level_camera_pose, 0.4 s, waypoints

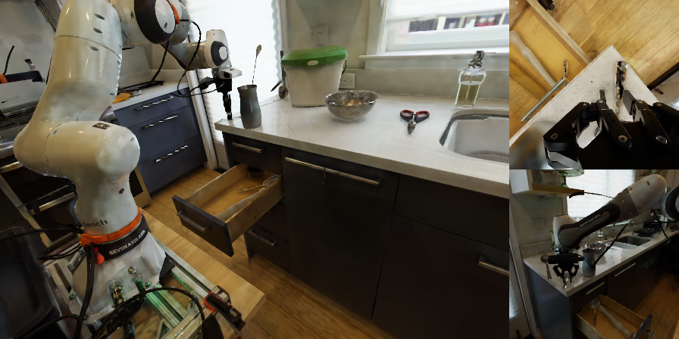R -161 352 1113, -1 100 -2, -9 2 100, 34. Camera 369, -7 50 86, 99 13 0
R460588528499600498491502600034

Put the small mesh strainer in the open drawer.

R461590531500600500491500600034
